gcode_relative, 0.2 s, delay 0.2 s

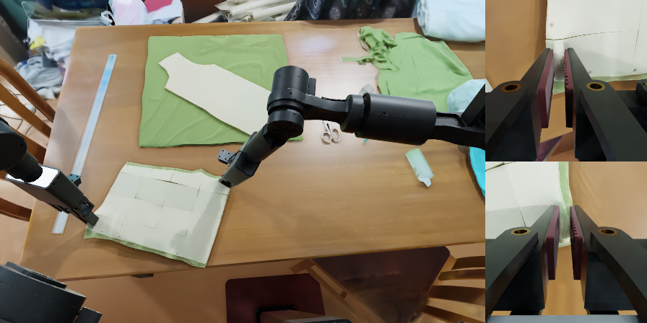R 372 212 43, 16 27 -95, 85 -52 -1, 8. L 283 553 46, -13 -7 -99, -33 -94 11, 8. Camera 74 215 755, 44 -7 -90, -7 -100 4

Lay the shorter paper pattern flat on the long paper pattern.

T1 G91 G1 X6.5 Y-4.1 Z7.9 A0.0 B0.0 C0.0 S1.4
T2 G91 G1 X7.7 Y-3.4 Z8.1 A0.0 B0.0 C-0.3 S1.6
